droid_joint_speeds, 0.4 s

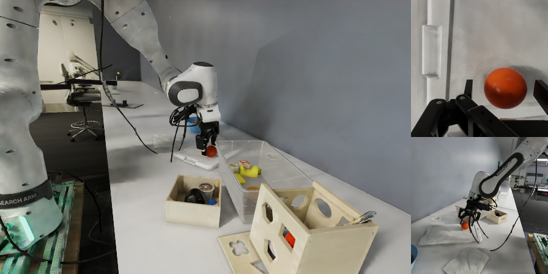R joints -6 12 12 -130 13 155 52, 586 74 46, 21 15 -97, 81 53 26, 74. Camera 207 -627 374, 43 84 -33, 90 -44 5

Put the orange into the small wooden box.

[0.00, 0.03, 0.00, 0.00, 0.00, 0.02, 0.00, 0.15]
